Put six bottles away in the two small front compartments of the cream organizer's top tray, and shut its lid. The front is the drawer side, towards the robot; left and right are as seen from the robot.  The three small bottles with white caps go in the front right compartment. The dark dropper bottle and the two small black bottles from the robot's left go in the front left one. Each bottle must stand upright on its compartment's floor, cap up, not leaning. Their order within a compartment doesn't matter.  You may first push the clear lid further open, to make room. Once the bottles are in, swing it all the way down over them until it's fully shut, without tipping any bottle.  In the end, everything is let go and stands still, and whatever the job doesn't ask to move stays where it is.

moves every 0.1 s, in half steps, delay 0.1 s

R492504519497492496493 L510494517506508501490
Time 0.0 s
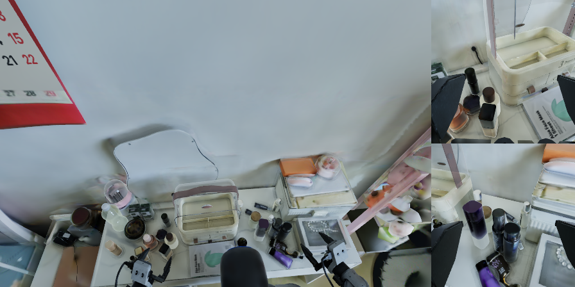C550 R577709321454527585588503547082e586723259 L446711309532526591594500467082e446733257

R481508538493486491493 L522488535514516502490
R465514568486480484481 L541480557522530501465
R453522587478476479484 L556476569524538499470
R446536598466480478471 L560478566519536492460e501508557
R444548598460486477478 L558482555516530488465e507508545
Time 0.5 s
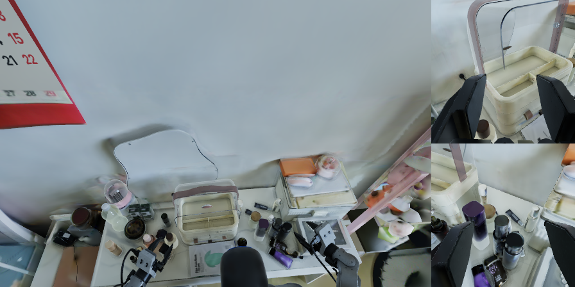C550 R570711334447539575581498559057e591717269 L452707320547512588588505452038e446735266

R446566592456488481485 L555488545510524487469
R449580584456486483495e497428590 L549488542507516489485
R463584568455490476500e486430585 L542494537503510492500
R471578553455492472500 L540496535501508494500
R484574534450498464500 L540496537500506498500
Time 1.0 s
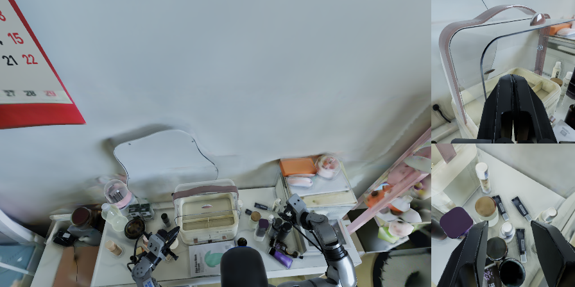C550 R558722354448567554573502568038e592703293 L462704330558501581581501442000e448736276

R497574522447504453500 L541496541
R507568509446510449500 L543494546
R514556504448512447500 L543492548e506490537
R518538502455514452500 L530482538e496480534
R520528502463514457500 L521470523
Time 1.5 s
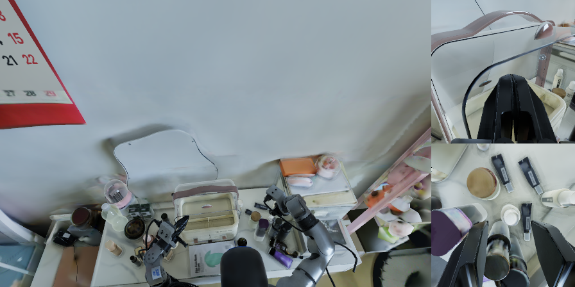C550 R554735358474594523574504567038e579695312 L469702340559500581581500441000e450735286

R518516502474512469500 L507464523
R514506504485510478500 L503466529
R509496507496506487500 L500470530
R501488508 L498474530
R497482510 L498482520
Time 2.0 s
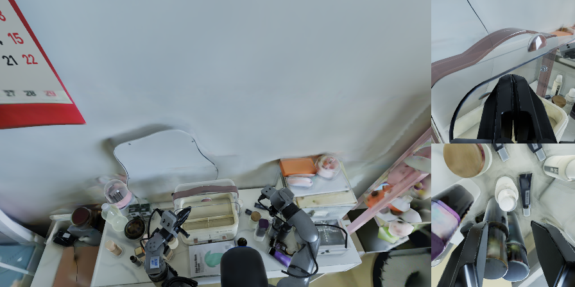C550 R557740357494600505579501561038e568691319 L471696345561502579579499439000e448729292

R493482511506498501500 L499488510e492490497
R493482511506498501500 L500490504e493494495
R493482511506498501500 L506488499
R495486507 L506488499
R497492506 L504488499
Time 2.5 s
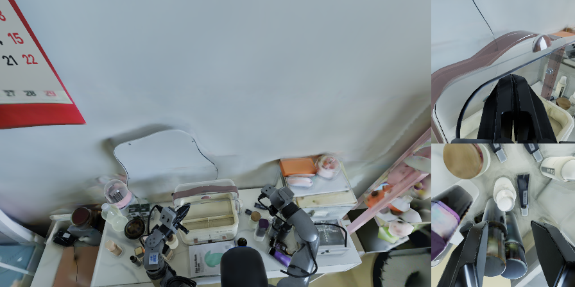C550 R557739358495600506579500561038e568691319 L470696348560502580580499440000e447728292

R498496504 L504490499
L502492498
L502496498
hold
hold
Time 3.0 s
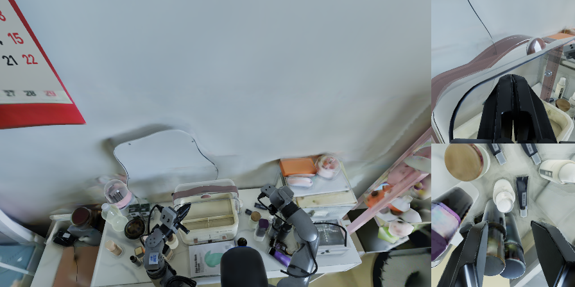C550 R556738359495600507579500562038e568690319 L471695347560501580580500440000e447727292

hold
hold
R500518500
R498536498
R498556498
R494564499
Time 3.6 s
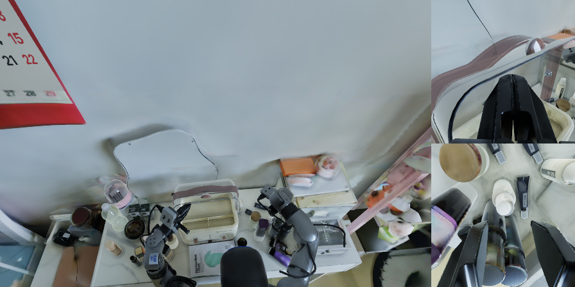C550 R557742358495600507579500561038e568693320 L471695347560501580580500440000e447727292

R494554501
R494540503
R498530502 Le492498487
R498528500 Le490498485
R500516500
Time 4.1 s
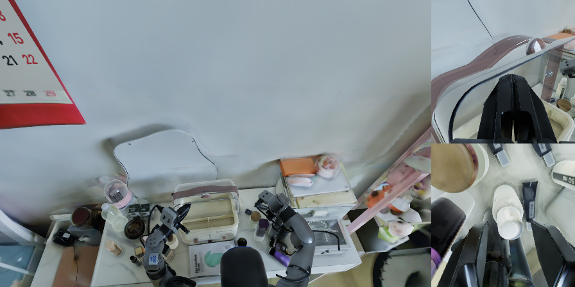C550 R556753358495600507579500562038e568700320 L471694347560501580580501440000e447727292

R500508498
R500504498500500500463
R500504496500500500463
R500504496500500502477
R500504496500500502477
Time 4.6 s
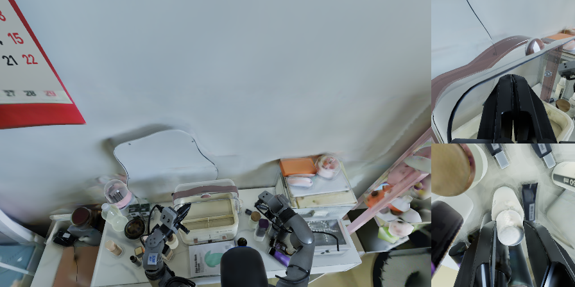C550 R556754359495600508579499562024e568701320 L471694347560501580580500440000e446727290

R500504496498502502477
R500482496 L488510486
R500462496 L475518471
R503430504506496503490 L469520456
R506412515513490508490e518434488 L472516448504500502500
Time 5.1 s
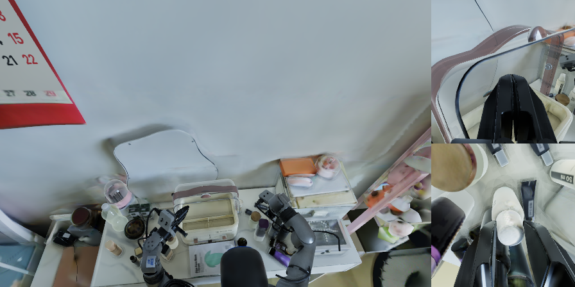C550 R556748359494599508579500562024e569697319 L467699344560503580580499440000e445729285

R502402516519482512490e525430479 L484516450503502506500
R492400515520474519490 L494514453503504510500
R473410503520464519490 L507514459501508510514
R460414497520458519490 L515518462501510510505
R436424478514450518490 L524520465501516510508
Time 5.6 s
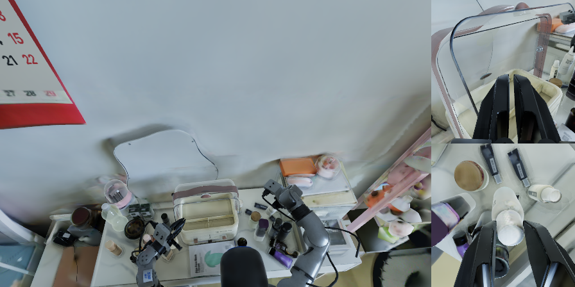C550 R555728362481596520568498573024e574685315 L466703335562506578578502438005e444732276

R422430464512446518490 L530522469501520508506
R413446439507442511490 L548528472501530506527
R405452424503438508490 L566538472501538506522
R405462408500438498490 L590548475500548500538
R411468402497440490490 L605554479499552496529
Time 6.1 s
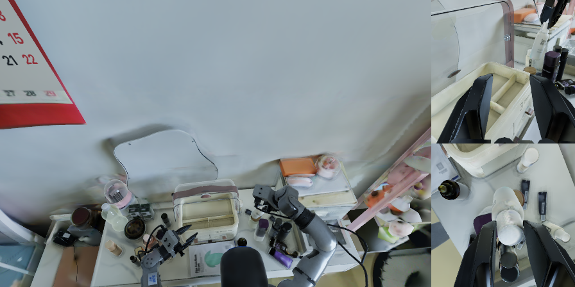C550 R536715349465593513528497596024e573679312 L479710328580508560559505420046e446736272

R407482404497442477490 L605550485497548494515
R404490412498446469490 L596544488495542495500
R412500433498454468490 L572532491494532497500
R421502452498464468490 L551524494494522497500
R442500477501478476490 L527514497496512500500
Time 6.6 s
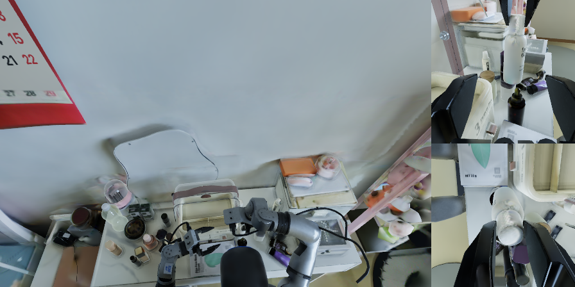C550 R515713330484599498483500599024e560672315 L497719325594506534534500406061e451740274

R459498493504488484490 L512506499
R482498502503496494490
R491496505e491486491 Le495496493
R497494506e499488492 Le495496493
R498496502
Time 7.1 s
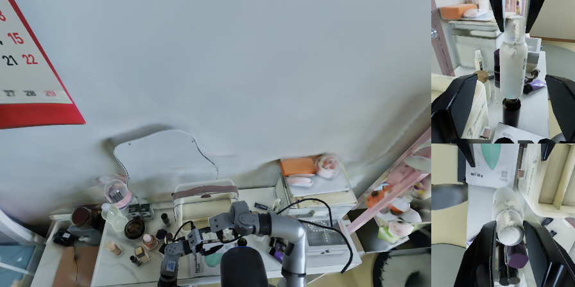C550 R510713328492600498476500597024e550668315 L498720326595507532532500405061e451740275

R500498504
R498496504
R500498504
hold
hold
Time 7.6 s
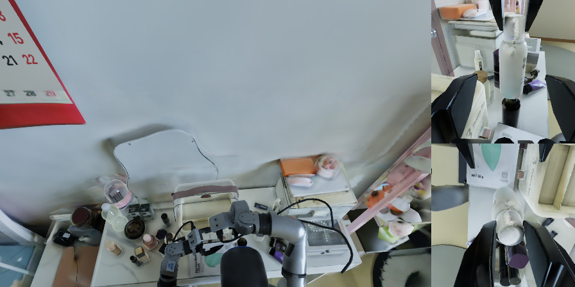C550 R510712328491600498477500597024e550668315 L498719325595506531531499405061e451740275

hold
hold
L514500502
L530498506
L549500510500500500493
L561502513500500500493
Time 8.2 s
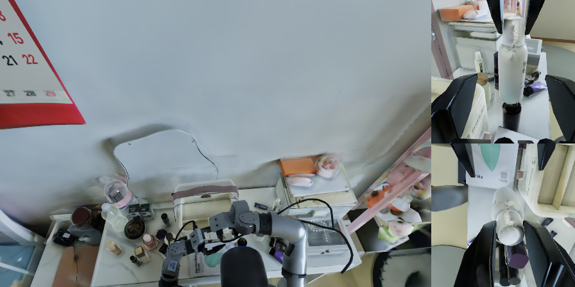C550 R510712329491600498477500597024e550668315 L501719326595506532532500405059e452740276

Re499488492 L553506515
Re499486490 L543508513
L531508510
L527504507
L515502506
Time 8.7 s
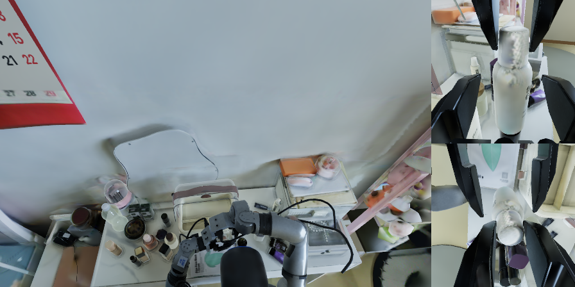C550 R510713328491600498477500597024e550666314 L511719329595506532532499405054e456742282

L508502503
L502502502500500500460
L502502502500500500460
L502502502500500500461
L502502502500500500467
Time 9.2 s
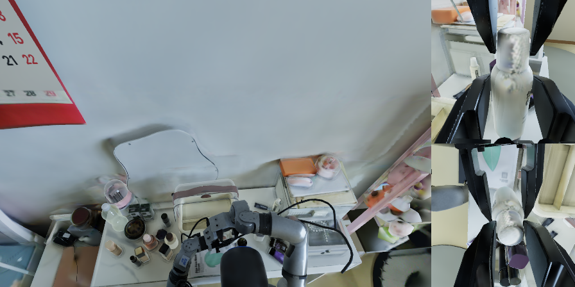C550 R510713329492600498477500597024e550666314 L512719329595506532532499405034e457742283

L502500502500500500467
L500500500500500500467
R498498500500500500514
R498498500500500500513
R498498500500500500510
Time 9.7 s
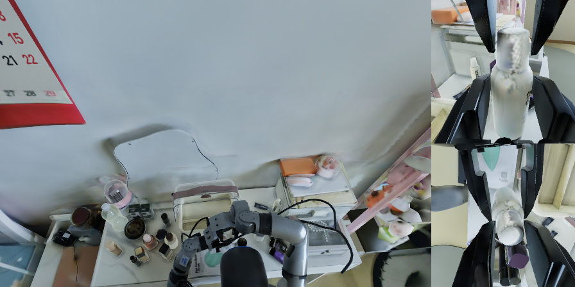C550 R510712329491600498478500597030e550666313 L512720329595506532532499405034e457742283

hold
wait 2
R502482500
R504462500
R517458508500506504500
R531466514499514508500
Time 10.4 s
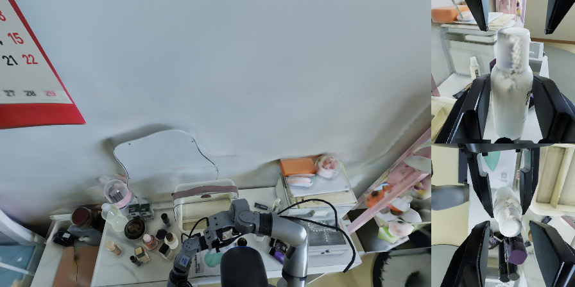C550 R510708328491600498477500597035e551664312 L512720329595506532532499405034e457742283

R560476523498530514500 L495492524502488500490
R577480530500540520500e577500477 L488484545502476498490
R588490537497550524500e582508476 L483478572498458498490
R584500540495552524500 L479482588494446499490e521494541
R572506551499552524500 L481502586496446501490e523498529
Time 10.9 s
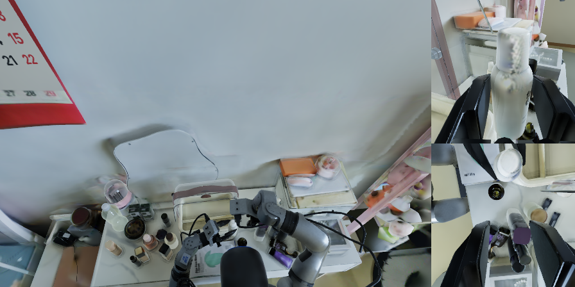C550 R526702336474596504509499600035e565665307 L510715340586504552552500414034e460742286

R567512559501556524500 L489522575498454504490
R556518565503560525500 L498534552498472504490
R548520570505562525500 L498534536500486502490
R535526573507562527500 L500522518
R529528574511562528500 L501508508
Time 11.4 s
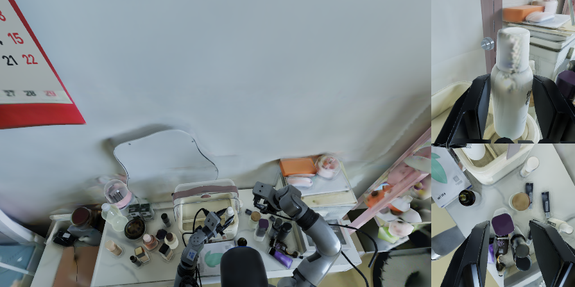C550 R539706350464591520549501587035e574671307 L509721351573506568568499427034e463743288

R520530571513562526500
R514528570517562526500
R510526564519560526500
R507522561523560527500
R510520554527560523500
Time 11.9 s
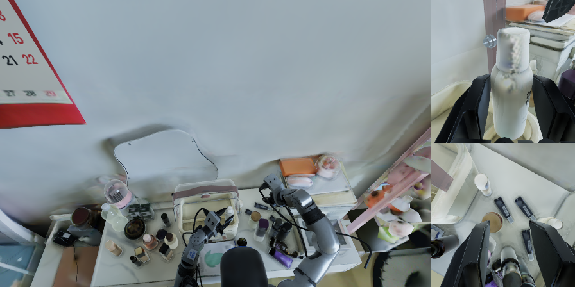C550 R546717366468582547585503553035e577683310 L509721351573506568568499427034e463743288

R506510549532560522500
R516482546540560519500
R539476545541568513500
R538492535535568506500
R529508528530566502500
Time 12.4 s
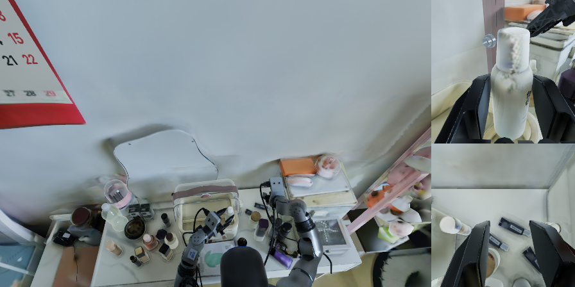C550 R550727376492568573600508504035e575711313 L509721351573506568568499427034e463743288

R532512520524568499500e456568501
R535518514521568496500e445562503
R539518507513570494500
R548516504509572489500
R536522498501570492500
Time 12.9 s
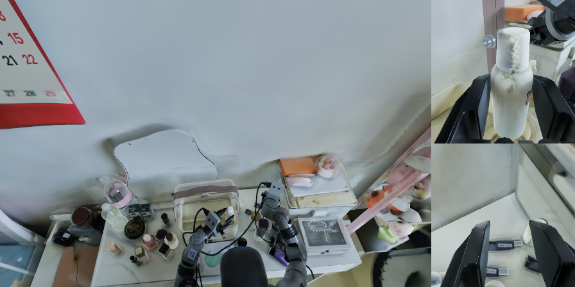C550 R557735379533561572589507454035e564722313 L509721351573506568568500427034e463743288

R533522496499568494500
R529518493494562497500
R525518491492554499500
R525510491492540497500
R531498494497532496500
